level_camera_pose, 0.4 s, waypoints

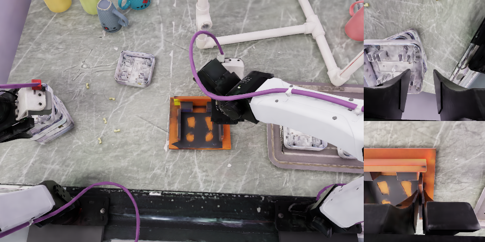R 92 665 249, -1 92 39, 100 1 -1, 7. L -378 581 200, 36 93 10, 25 1 -97, 46. Camera 706, -2 94 34, 100 2 0
R523666312499592539600501499007 L405645300536593510525501403046

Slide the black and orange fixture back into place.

R523666312500593538600501498000
